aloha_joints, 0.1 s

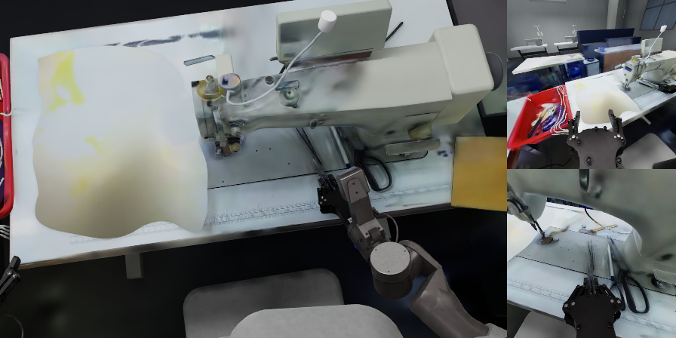R joints -27 40 -23 -128 31 26 -27, 358 -154 27, 80 22 -56, 27 -96 0, 15. L joints 50 16 -70 -123 -39 20 -66, 260 440 240, 89 -36 -27, -37 -93 -1, 70. Camera 110 39 1057, 28 -4 -96, -15 -99 0
[0.881, 0.280, -1.225, -2.146, -0.672, 0.356, -1.149, 1.00, -0.476, 0.693, -0.407, -2.229, 0.541, 0.459, -0.467, 0.22]

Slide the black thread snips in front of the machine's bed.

[0.881, 0.280, -1.225, -2.146, -0.672, 0.356, -1.149, 1.00, -0.476, 0.737, -0.400, -2.234, 0.547, 0.450, -0.411, 0.00]
